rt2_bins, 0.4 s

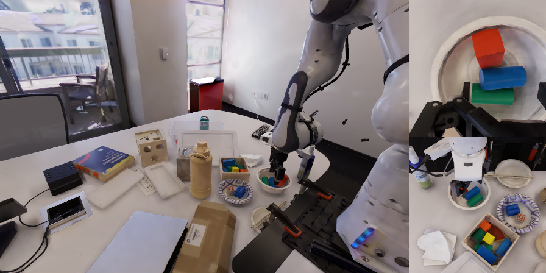R 351 -180 62, -1 0 -100, -70 71 1, 80. Camera 38 530 647, 65 -59 -48, -66 -75 2

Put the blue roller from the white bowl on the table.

0 128 128 120 128 128 128 22
